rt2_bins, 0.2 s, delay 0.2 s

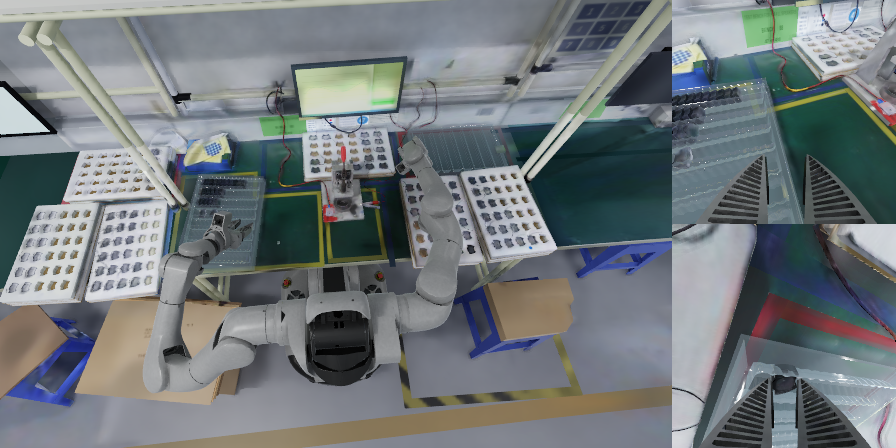R 754 -450 33, 41 -41 -82, 88 42 23, 26. L 451 317 145, 67 -25 -70, -34 -94 0, 41. Camera -167 9 1290, 46 -3 -89, -8 -100 -1

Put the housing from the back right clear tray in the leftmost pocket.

0 129 127 134 128 128 128 213 128 128 128 128 128 128 165
